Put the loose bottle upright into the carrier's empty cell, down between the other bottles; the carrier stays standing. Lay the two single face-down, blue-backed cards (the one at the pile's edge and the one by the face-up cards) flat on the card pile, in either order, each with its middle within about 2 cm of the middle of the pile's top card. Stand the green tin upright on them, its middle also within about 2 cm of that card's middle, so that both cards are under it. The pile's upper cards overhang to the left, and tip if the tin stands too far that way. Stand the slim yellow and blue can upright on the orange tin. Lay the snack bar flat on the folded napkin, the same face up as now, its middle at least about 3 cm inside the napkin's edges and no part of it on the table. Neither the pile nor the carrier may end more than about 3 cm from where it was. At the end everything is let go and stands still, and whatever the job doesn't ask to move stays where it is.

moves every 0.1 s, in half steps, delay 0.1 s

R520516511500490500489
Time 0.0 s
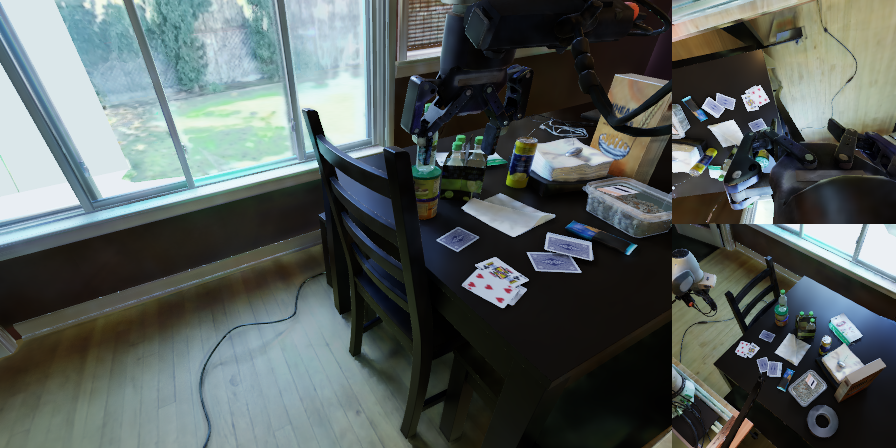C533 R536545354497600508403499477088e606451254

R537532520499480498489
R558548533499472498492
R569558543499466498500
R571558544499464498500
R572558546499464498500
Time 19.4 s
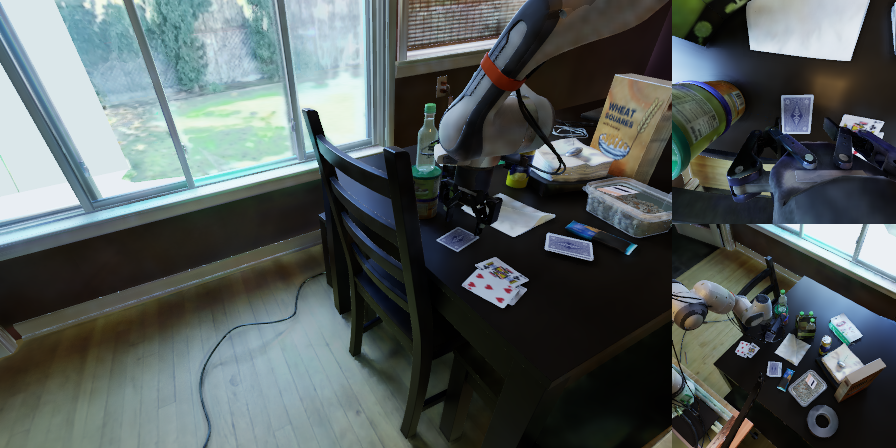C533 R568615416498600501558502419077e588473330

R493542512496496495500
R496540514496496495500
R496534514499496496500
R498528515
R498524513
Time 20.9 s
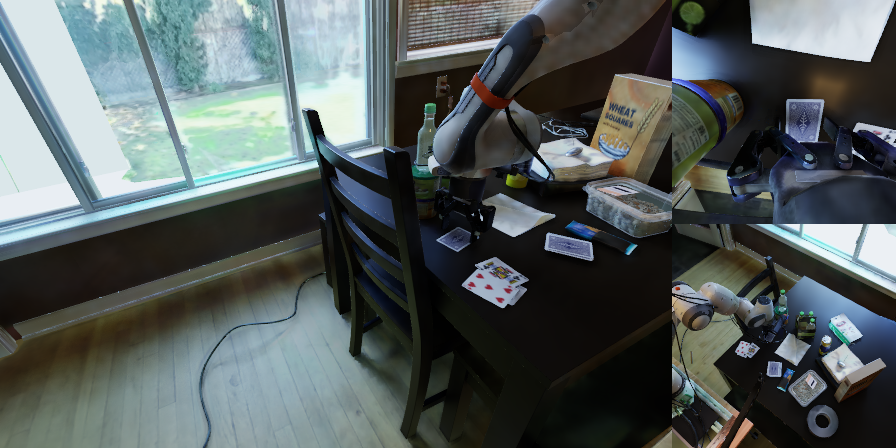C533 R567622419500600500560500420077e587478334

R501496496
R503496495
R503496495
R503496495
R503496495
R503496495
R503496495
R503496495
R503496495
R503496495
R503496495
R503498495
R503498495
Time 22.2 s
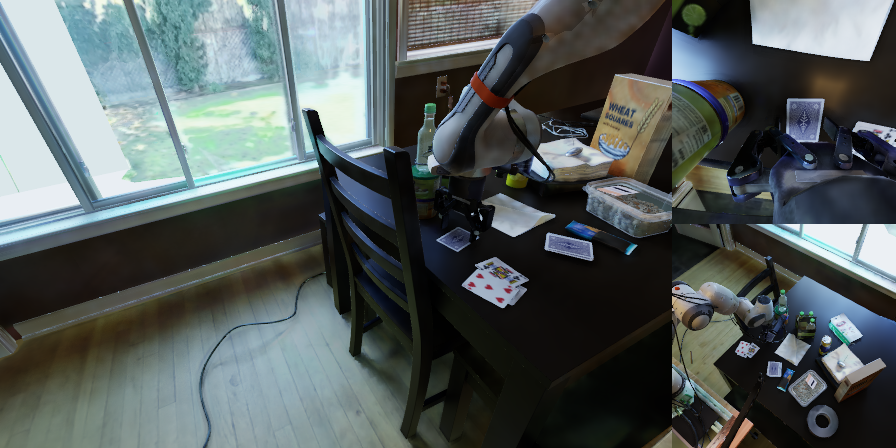C533 R567622419500600500560501420077e587477334

R501500496
hold
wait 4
R501504502
R499508504498502499500
R499512504
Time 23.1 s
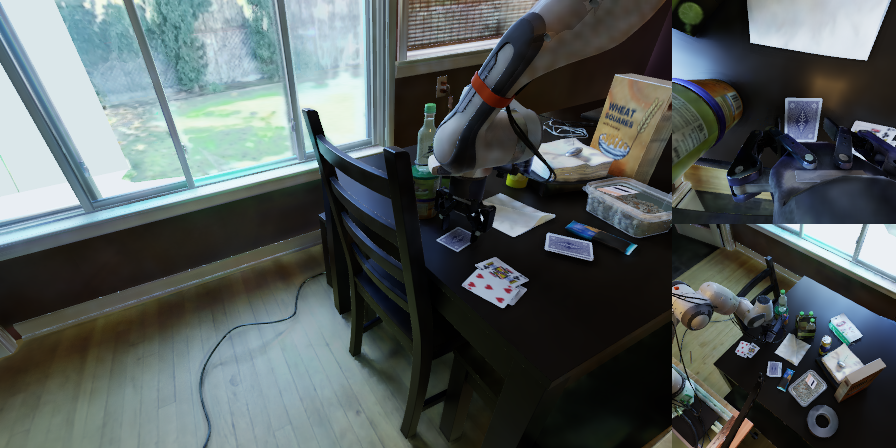C533 R567622418500600500560500420077e587477334

R498514507
R496518509
R496522509
R497526511
R497528511
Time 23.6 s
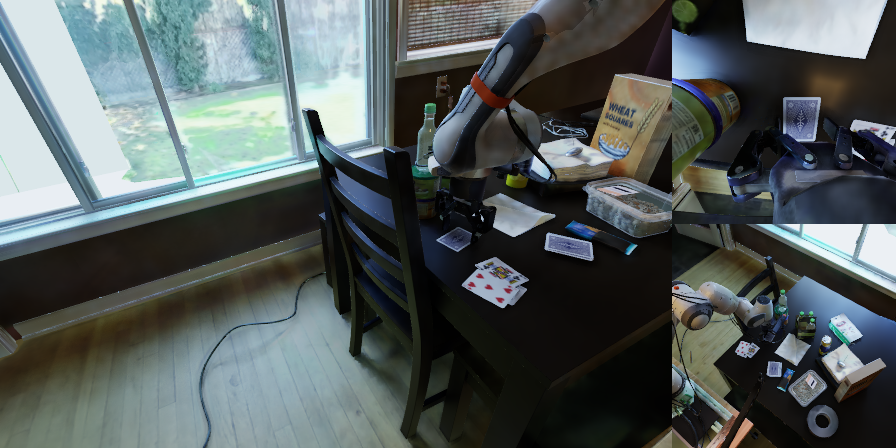C533 R568622417500600499559499420077e587477334

R497532511
R498532513
R496532516
R495532518
R495532520
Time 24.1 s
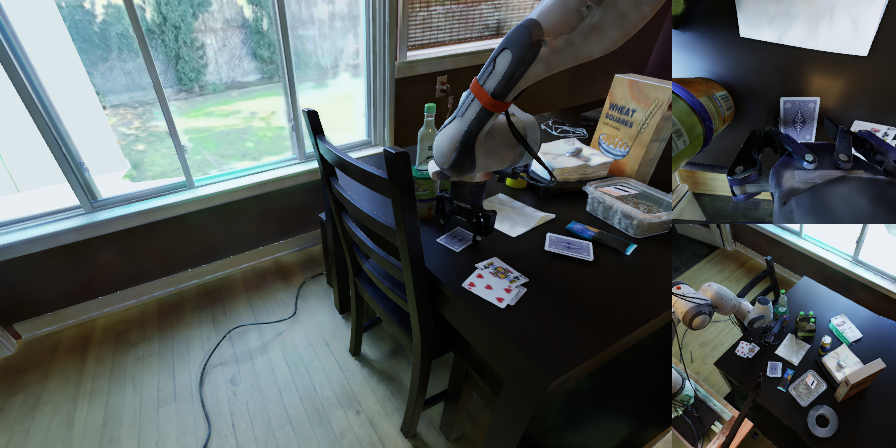C533 R568624416501600498559498420077e586478335

R496536522
R500500500500500500500
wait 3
R500500500502502501500
R500500500505502503500
R500500500505502503475
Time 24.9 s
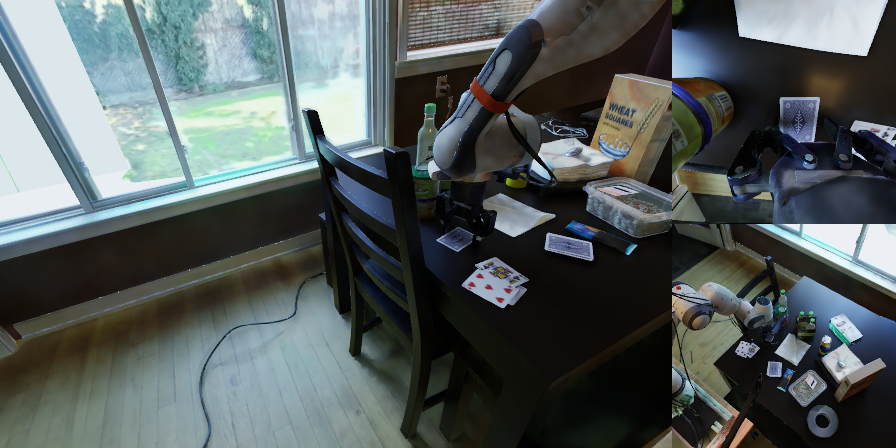C533 R568624416501600498559497419077e586478335

R499500502505500503475
R499502504505500503478
R499506502505500503488
R500510500
R500512500
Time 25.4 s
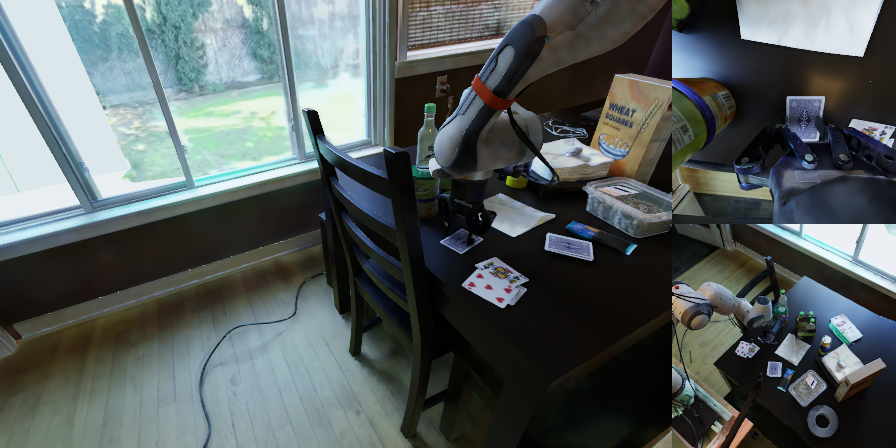C533 R568623416501600499559499419053e587477334

R500512500
R500512500
R500512500
R500512500
R500512500
